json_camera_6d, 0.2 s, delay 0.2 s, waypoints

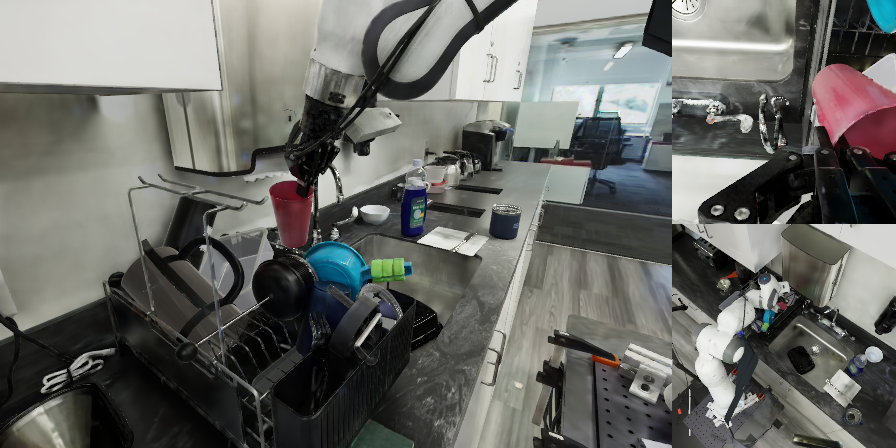R -58 -64 602, -28 78 55, -55 34 -76, 6. Camera 437, -1 -94 -34
{"arm": {"position": [-0.058, -0.064, 0.602], "rotation": [0.785, 0.520, -0.336, -0.551, 0.340, -0.762], "gripper": 0.006}}

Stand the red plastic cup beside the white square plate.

{"arm": {"position": [-0.012, -0.082, 0.650], "rotation": [0.787, 0.519, -0.334, -0.551, 0.347, -0.759], "gripper": 0.000}}
